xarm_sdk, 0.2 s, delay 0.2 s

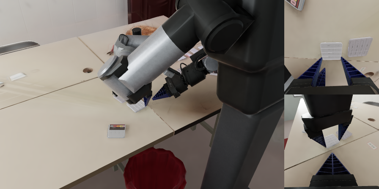R 290 138 30, 33 80 -50, 93 -38 -1, 0. L 315 192 23, 0 -5 -100, 99 11 -1, 67. Camera -401 645 727, 66 -42 -62, -54 -84 1
right.set_servo_cartesian([289.9, 137.7, 30.1, -179.4, -59.8, 67.2])
right.set_gripper_position(0)
left.set_servo_cartesian([314.7, 192.2, 22.8, -179.7, 2.8, 96.2])
left.set_gripper_position(552)

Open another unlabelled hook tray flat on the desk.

right.set_servo_cartesian([295.4, 151.8, 19.7, -179.4, -59.8, 67.3])
left.set_servo_cartesian([314.7, 191.7, 22.7, -179.6, 2.8, 96.1])
left.set_gripper_position(447)
